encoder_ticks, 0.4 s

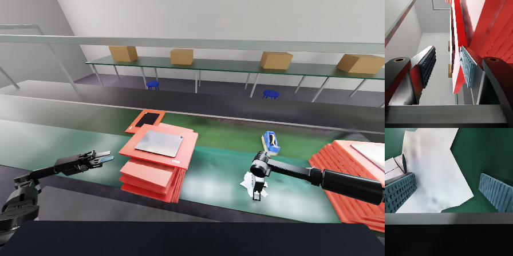R joints -33 45 -91 -120 -77 -22, 432 -381 5, -4 -18 -98, -96 27 -1, 82. L joints 46 70 31 -18 -124 34, 509 449 258, 35 -93 0, 0 0 -100, 33. Torso joints 322. Base. Camera 108 2 805, 76 0 -65, 1 -100 0
1668,2562,1016,681,1171,1801,82,2576,2848,2399,1844,633,2437,33,322,0,0,2048

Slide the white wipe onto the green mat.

1668,2584,1017,683,1163,1818,84,2576,2848,2399,1844,633,2437,36,322,0,0,2048
